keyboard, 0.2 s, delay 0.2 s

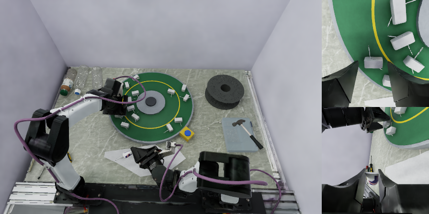R -106 752 276, -50 9 86, 35 93 10, 26. L -220 809 491, 4 89 46, 100 0 -8, 63. Camera 867, 0 84 54, 100 0 0

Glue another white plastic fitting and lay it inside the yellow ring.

R> x6 L> f3 w1 x12
